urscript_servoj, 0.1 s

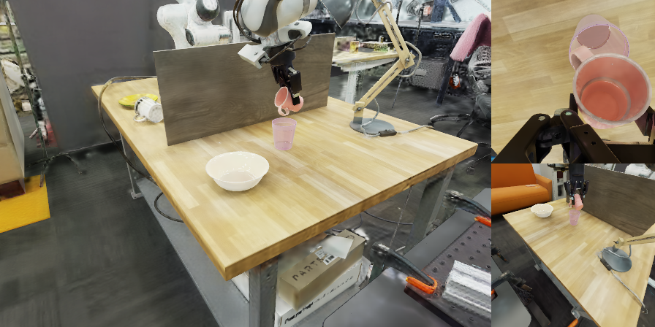R joints 24 37 -29 -97 2 127 104, 658 -65 155, -6 -27 -96, 96 -29 2, 56. Camera 13 547 421, 72 -50 -48, -58 -82 -2
servoj([0.4229, 0.6542, -0.5059, -1.7005, 0.0291, 2.2180, 1.8225])
rq_move(94)

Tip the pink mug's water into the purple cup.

servoj([0.5314, 0.8067, -0.5866, -1.5283, -0.1454, 2.0354, 1.9469])
rq_move(208)
